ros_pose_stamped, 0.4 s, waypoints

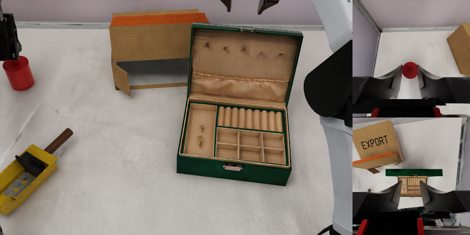R 426 -135 288, 61 -6 -79, -9 -100 1, 53. L 510 396 120, 92 -2 -40, -3 -100 0, 39. Camera -246 -5 699, 67 0 -74, 1 -100 1
right_pose: {position: {x: 0.4261, y: -0.1348, z: 0.2883}, orientation: {x: 0.945, y: -0.038, z: 0.325, w: 0.020}}
right_gripper: {position: 0.0527}
left_pose: {position: {x: 0.5097, y: 0.3957, z: 0.1204}, orientation: {x: 0.836, y: -0.012, z: 0.549, w: 0.006}}
left_gripper: {position: 0.0394}

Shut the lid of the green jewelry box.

right_pose: {position: {x: 0.4521, y: -0.1426, z: 0.2783}, orientation: {x: 0.937, y: -0.046, z: 0.347, w: 0.001}}
right_gripper: {position: 0.0540}
left_pose: {position: {x: 0.5098, y: 0.3958, z: 0.1207}, orientation: {x: 0.835, y: -0.011, z: 0.549, w: 0.008}}
left_gripper: {position: 0.0403}
